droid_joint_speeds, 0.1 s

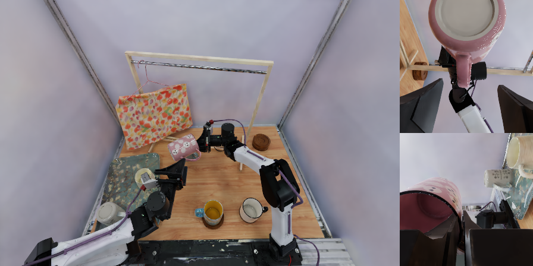R joints 24 118 85 26 -63 82, 390 51 261, 6 100 -5, 3 -6 -100, 6. L joints -59 57 32 27 -53 -89, 265 83 306, 99 -11 1, -1 1 100, 70. Camera -55 1 873, 66 1 -75, -1 -100 -3

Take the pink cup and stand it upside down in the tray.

[0.00, 0.01, 0.01, -0.02, 0.01, 0.00, 1.00, 0.01, 0.01, -0.01, 0.02, 0.01, 0.00, 0.22]
